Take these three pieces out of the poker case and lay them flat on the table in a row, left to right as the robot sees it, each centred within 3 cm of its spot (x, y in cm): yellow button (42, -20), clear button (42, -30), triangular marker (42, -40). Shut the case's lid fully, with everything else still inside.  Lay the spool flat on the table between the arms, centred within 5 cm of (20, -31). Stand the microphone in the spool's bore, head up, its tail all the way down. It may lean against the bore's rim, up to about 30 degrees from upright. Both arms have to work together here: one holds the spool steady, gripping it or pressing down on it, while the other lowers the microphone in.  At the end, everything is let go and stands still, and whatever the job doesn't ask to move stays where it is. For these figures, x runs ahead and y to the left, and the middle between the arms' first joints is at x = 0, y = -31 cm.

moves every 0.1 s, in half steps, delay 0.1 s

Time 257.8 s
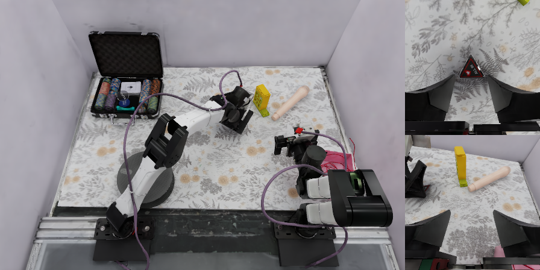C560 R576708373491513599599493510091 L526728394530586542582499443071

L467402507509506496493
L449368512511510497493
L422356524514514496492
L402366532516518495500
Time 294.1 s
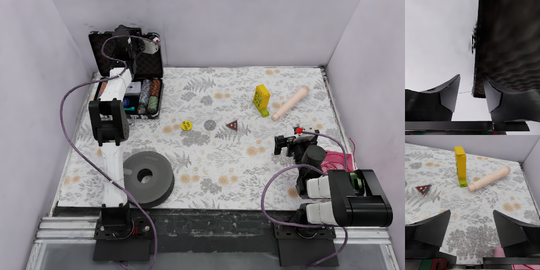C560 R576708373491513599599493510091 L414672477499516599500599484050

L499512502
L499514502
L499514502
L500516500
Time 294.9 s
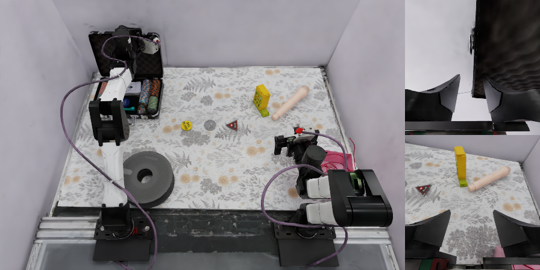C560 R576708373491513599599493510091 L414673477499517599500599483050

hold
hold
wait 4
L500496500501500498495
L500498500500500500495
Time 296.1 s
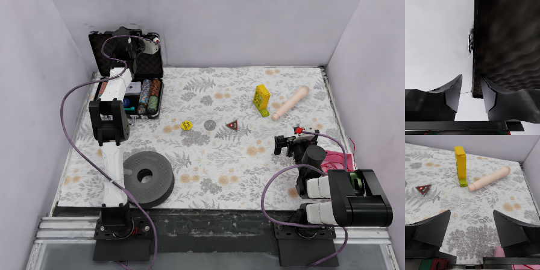C560 R576708373491513599599493510091 L414673477499518598500598482040

L500502500500500500492
L500502500500500500492
L500502500500500500492
L500502500500500500492
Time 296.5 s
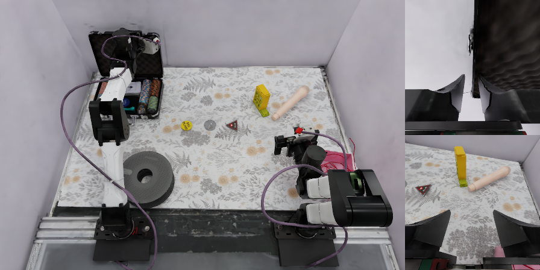C560 R576708373491513599599493510091 L414673477499518598500598482030

L500502500500500500492
L500502500500500500492
L500502500500500500492
L500502500500500500492
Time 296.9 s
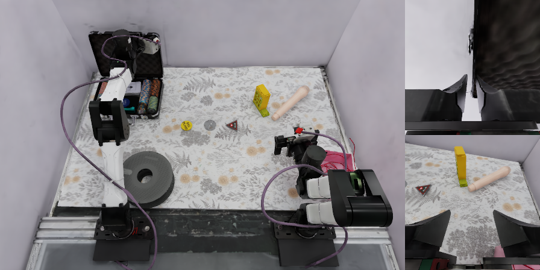C560 R576708373491513599599493510091 L414673477499518598500598482018

L500502500500500500493
L500502500500500500494
L500500500500500500495
L500498500503500499495
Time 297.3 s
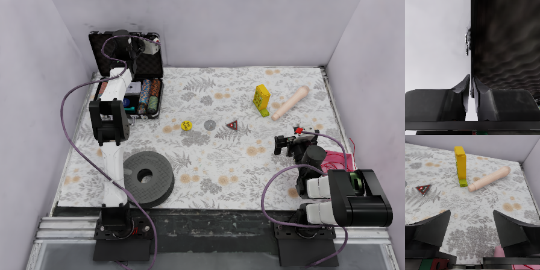C560 R576708373491513599599493510091 L414674477499519598500598481007

L500494500503500499495
L500494500
L500496500
L500494500503500499506
L500496500
L500496500
L500496500
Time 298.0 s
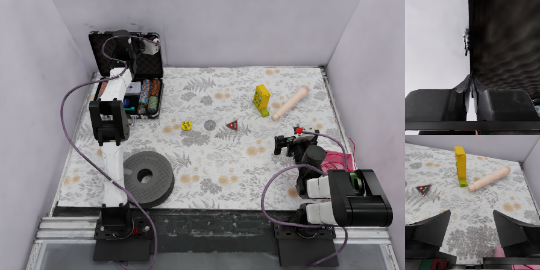C560 R576708373491513599599493510091 L414674477499519598500598481005

L500494500
L500496500
L500496500
L500496500
L497490480509500500500
L495486461516500499500
L495482436522500500500
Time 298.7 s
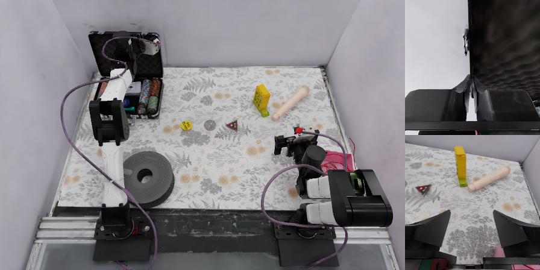C560 R576708373491513599599493510091 L414674477499517599500599483005

L493480422523500499500
L493486415527500501500
L492490412530500500500
L493496410531500501500
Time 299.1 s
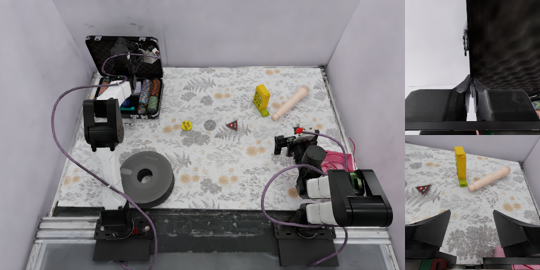C560 R576708373491513599599493510091 L413672465499501600500600499004

L493500410530500500500
L492506408516498499519
L492510408504498500519
L492512408493498501523
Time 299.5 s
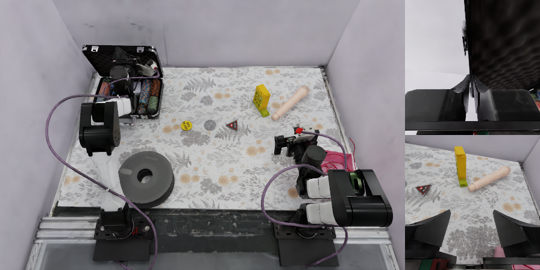C560 R576708373491513599599493510091 L412674453499486599500599514007

L491500409491500500509
L490506411484500501515
L488508415481500501510
L488522419478498500511
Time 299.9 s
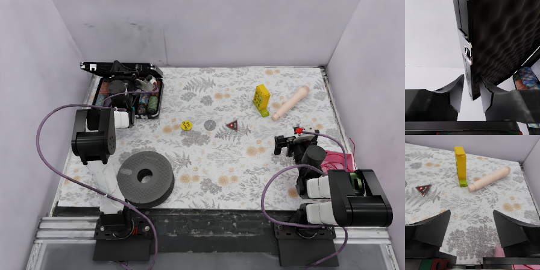C560 R576708373491513599599493510091 L412681436499495600500600505036

L489536426475498500500
L490550434478498500500
L491554439481498501500
L491548448484498501500
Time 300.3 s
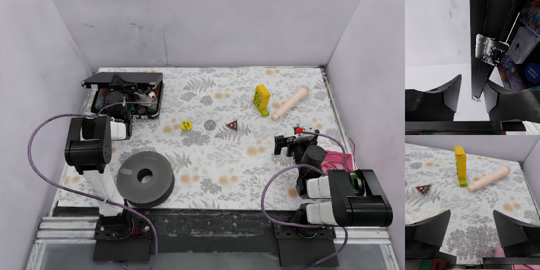C560 R576708373491513599599493510091 L411692424499511599501599489044

L491540457487500502500
L492524469490500502500
L492520476492500503500
L493514483494498503500
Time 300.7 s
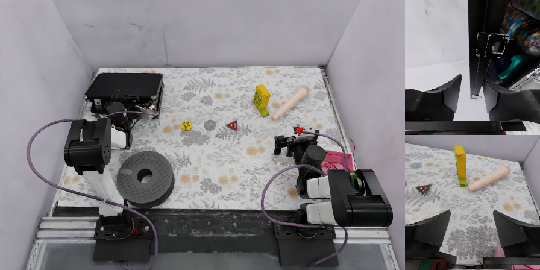C560 R576708373491513599599493510091 L410704417499523597502597477045

L493516487496498503500
L493518492496498503500
L492522494
L493526496498498504500
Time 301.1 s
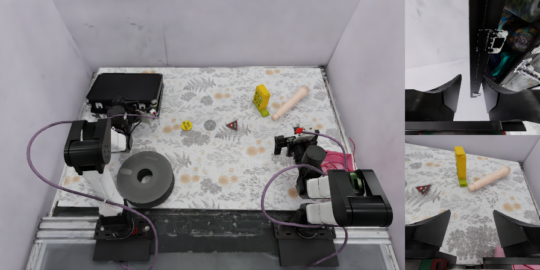C560 R576708373491513599599493510091 L410708415499526597502597474045

L493526496498498504500
L494520499
L493512501501500503500
L492502503
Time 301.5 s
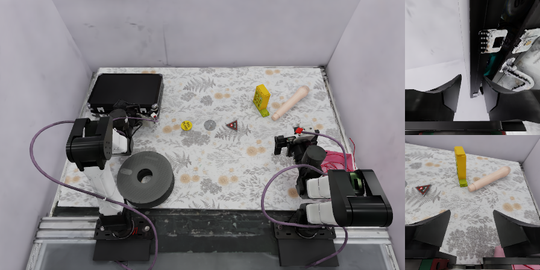C560 R576708373491513599599493510091 L410713413499529596502596471045

L494496503
L494490503
L494490503504498505500
L494490503504498505500
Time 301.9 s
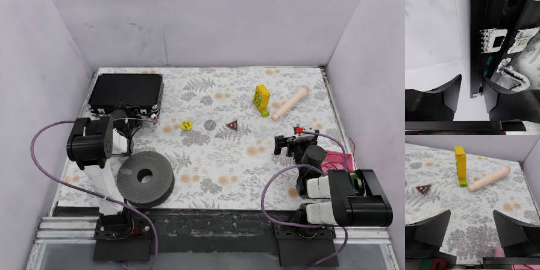C560 R576708373491513599599493510091 L410715413500530595502595470045

L494490503504498505500
L494490503
L494490503
L494490503
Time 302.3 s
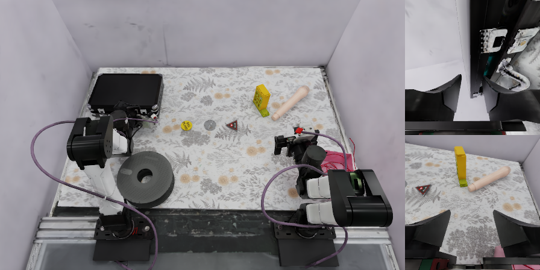C560 R576708373491513599599493510091 L410715413500530595502595470045

L494490503
L494492503
L494492503
L495494502
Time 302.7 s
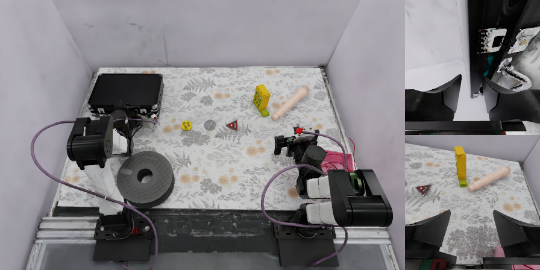C560 R576708373491513599599493510091 L410715413500529596501596471045

L496496503
L496496503
L496498503
L496498503
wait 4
R502488505495504502500 L499500488
R503476511491508504500 L498500474
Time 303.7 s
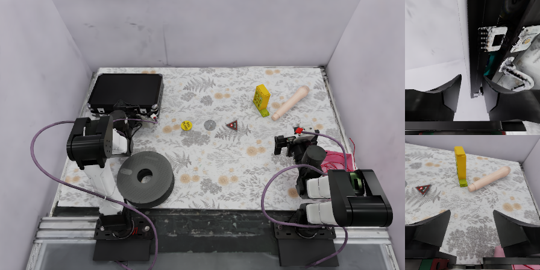C560 R576708373491513599599493510091 L410714413500528596501596472045

R509464523485514508500 L497486458
R511460531478518511500 L498474443
R517486536462526516489 L504448437494500499500
R519508537451532520489 L511424440492500498500
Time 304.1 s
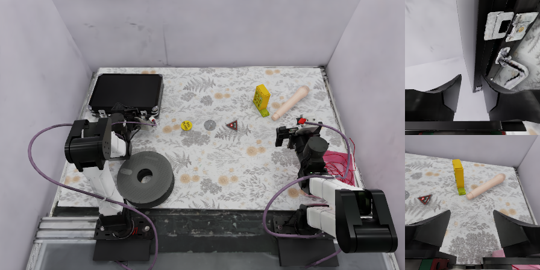C560 R577699378495513599600495506090 L408712409497527596501596473045

R522522539447536524480 L520450440476500494522
R526530541445538523487 L525498434455498490522
R530536538444540525487 L532550431437498487535
R530532538447540524495 L536572431427496484520
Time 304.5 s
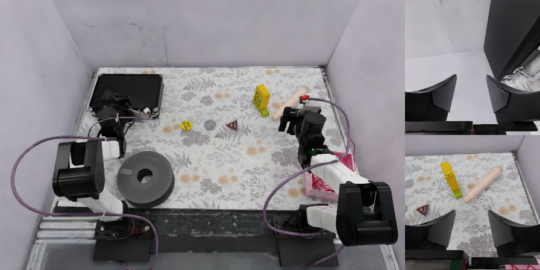C560 R579697386507532595600505491069 L407691404495521598501598479068

R528528537449540523500 L541570431427494484520
R528524537451540524500 L542568425425492483507
R530524534452542522500 L542574411423490482505
R531524532452542522500 L540578401419488482500
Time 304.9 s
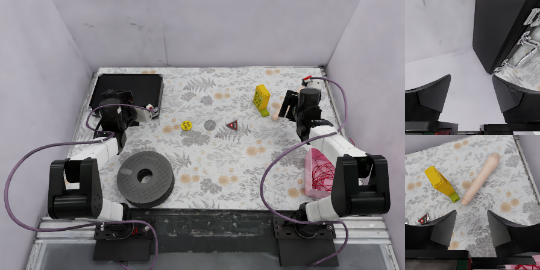C560 R582698395515550585596511476066 L411690400494539592506592462090

R533522528450542521500 L542578391417488481500
R535522528450542521500 L540576385414486482500
R534522522450542521500 L542572377414486482500
R531522519449542520500 L540568372414486482500
